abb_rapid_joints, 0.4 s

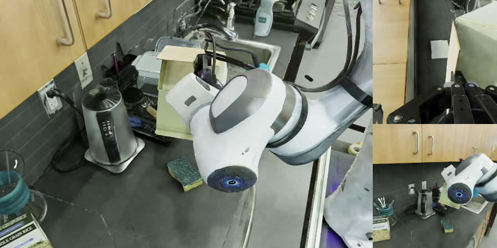R joints 1 -14 32 -155 -79 95 53, 428 -37 416, 44 -89 -9, -2 9 -100, 2. Camera 241 528 801, 26 -67 -69, -93 -36 0
MoveAbsJ [1.4,-13.9,31.6,-154.5,-79.2,95.1,52.8], vmax, fine, tool0;
g_MoveTo 2.3;

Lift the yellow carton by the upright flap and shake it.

MoveAbsJ [1.4,-13.9,31.6,-154.7,-79.8,95.2,53.5], vmax, fine, tool0;
g_MoveTo 0.0;
